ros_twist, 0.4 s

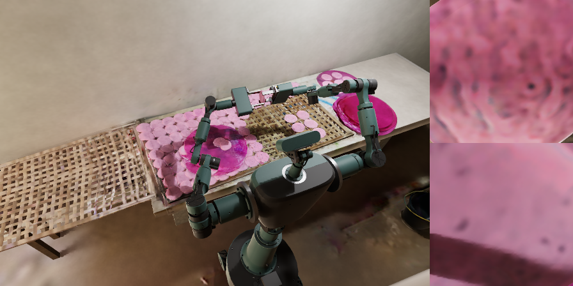R 512 -147 310, 15 99 -7, 36 -12 -92, 79. L 516 -133 309, -14 -99 6, 92 -10 39, 66. Camera -396 481 1182, 61 -23 -76, -36 -93 0

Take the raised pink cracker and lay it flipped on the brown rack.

right_twist: {linear: {x: 0.000, y: 0.000, z: 0.000}, angular: {x: 0.00, y: 0.01, z: 0.02}}
right_gripper: {position: 0.070}
left_twist: {linear: {x: 0.000, y: 0.000, z: 0.001}, angular: {x: 0.00, y: 0.00, z: 0.00}}
left_gripper: {position: 0.063}
